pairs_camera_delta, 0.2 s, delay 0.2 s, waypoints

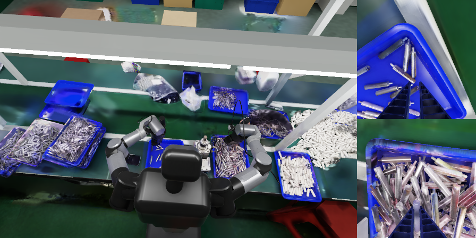R 364 192 1432, -22 38 90, 97 0 24, 10. L -139 181 1427, -2 50 87, 55 -72 43, 16. Camera 1378, 3 -53 -85

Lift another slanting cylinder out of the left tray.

R: position x=+0 y=-2 z=-3 grip=+17 | L: position x=+0 y=+16 z=+26 rotation rx=+0.1 ry=+0.0 rz=+0.0 grip=-1
